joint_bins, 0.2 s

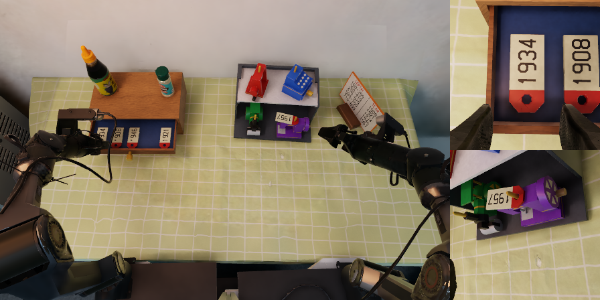R joints -20 78 -39 65 43 -45, 325 -251 170, 58 47 -67, -9 -78 -62, 95. L joints 23 87 -48 -29 31 45, 329 396 126, 48 1 -88, 2 -100 0, 41. Camera -13 19 861, 40 2 -91, 2 -100 -1

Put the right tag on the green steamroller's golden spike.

128 128 128 128 128 128 244 127 133 130 122 122 135 108
